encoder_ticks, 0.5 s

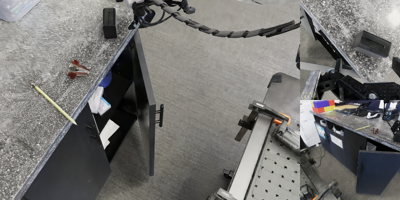R joints 4 56 -25 -79 63 142 67, 795 -167 86, 44 19 -88, 77 -57 26, 84. Camera 405 378 798, 24 -42 -88, -87 -49 0
2095,2680,1762,1153,2768,3663,2814,84

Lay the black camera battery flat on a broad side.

1967,2715,1856,1214,2920,3612,2871,84
